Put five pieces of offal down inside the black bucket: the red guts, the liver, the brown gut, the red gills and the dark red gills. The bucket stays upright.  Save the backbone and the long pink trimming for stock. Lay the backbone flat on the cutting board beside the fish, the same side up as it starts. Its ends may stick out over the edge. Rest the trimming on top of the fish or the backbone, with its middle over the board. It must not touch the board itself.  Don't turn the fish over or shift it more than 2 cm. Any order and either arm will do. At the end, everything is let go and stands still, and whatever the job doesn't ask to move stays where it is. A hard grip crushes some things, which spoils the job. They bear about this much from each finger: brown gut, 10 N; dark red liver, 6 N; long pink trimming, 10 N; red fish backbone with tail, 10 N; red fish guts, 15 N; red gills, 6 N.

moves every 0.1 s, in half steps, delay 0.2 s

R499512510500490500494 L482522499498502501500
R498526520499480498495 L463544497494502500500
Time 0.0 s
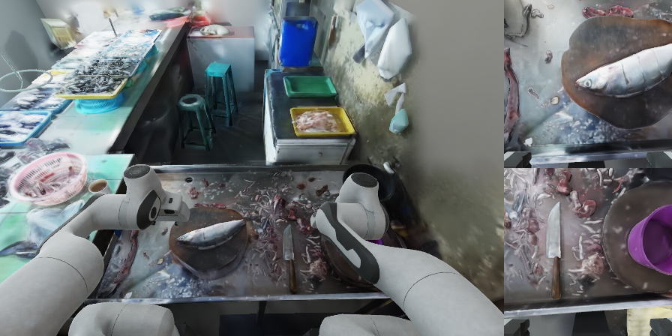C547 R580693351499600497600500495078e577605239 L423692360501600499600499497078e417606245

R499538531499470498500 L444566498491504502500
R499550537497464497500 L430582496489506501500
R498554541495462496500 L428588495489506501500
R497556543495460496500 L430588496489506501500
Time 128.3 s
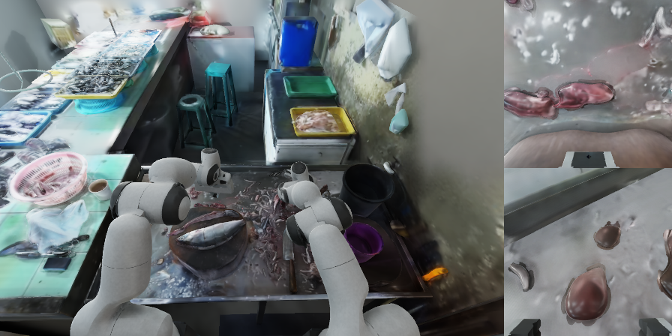C547 R580768469525589538583500444065e558670348 L456753433500598482598497482000e431636345

L490560518503506505500
L490552518503504505500
L490544518505502506500
L490538518504502507500
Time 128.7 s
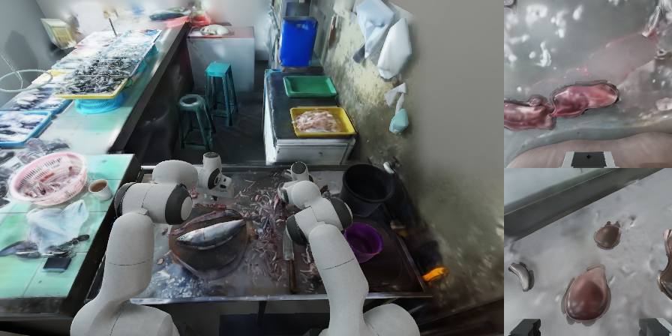C547 R580768469525589538583500444065e558670348 L456760432499598481597497478000e432640347

L490536518502502507500
L489536517502502507500
L490536518502502507500
L490532518504502507500
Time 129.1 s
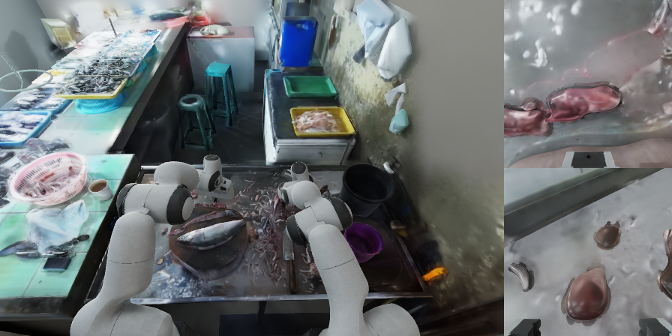C547 R580768469525589538583500444065e558670348 L456763432499598482597497478000e432642348

L490526518504502507500
L490522518504502507500
L490518518502502507500
L490518518502502507500
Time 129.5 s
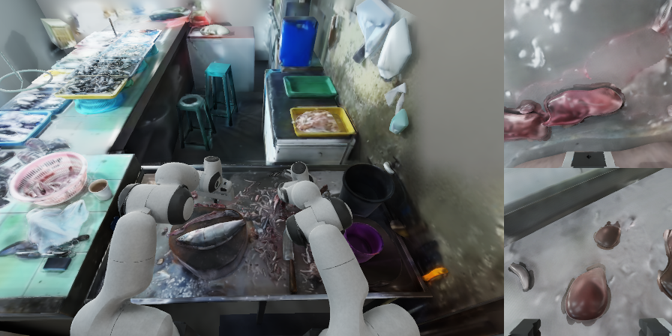C547 R580768469525589538583500444065e558670348 L456764432499598482597497477000e432643349

L491518516502502507500
L492516514503500505500
L493512510
L494506507
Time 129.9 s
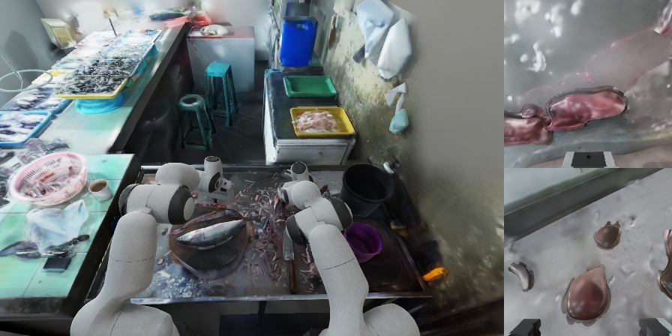C547 R580768469525589538583500444065e558670348 L455766434497598482597498475000e432644350

L497502503
hold
L501496498
L501496498
